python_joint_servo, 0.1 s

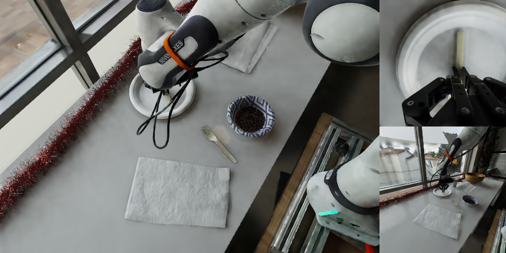R joints 2 30 -4 -115 3 146 29, 604 -22 15, 0 0 -100, 54 84 0, 10. Camera 260 346 735, 25 -37 -90, -84 -55 0
arm.servo_j([0.036, 0.516, -0.074, -2.013, 0.054, 2.549, 0.512])
arm.gripper.move(0.010)

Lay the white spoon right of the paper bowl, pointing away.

arm.servo_j([0.042, 0.456, -0.079, -2.030, 0.047, 2.506, 0.519])
arm.gripper.move(0.000)
